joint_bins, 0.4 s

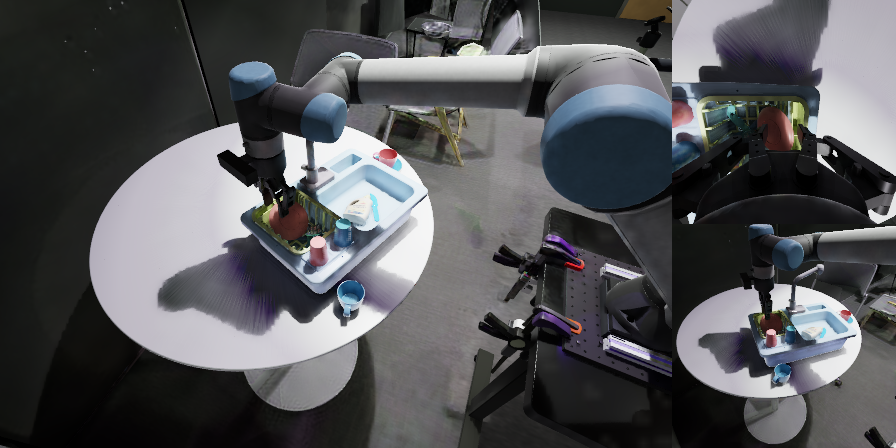R joints -177 -40 51 -101 -90 -70, 801 170 128, 0 0 -100, 96 -29 0, 46. Camera 436 586 658, 30 -60 -74, -89 -45 0

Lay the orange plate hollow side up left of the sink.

128 129 129 126 128 128 138
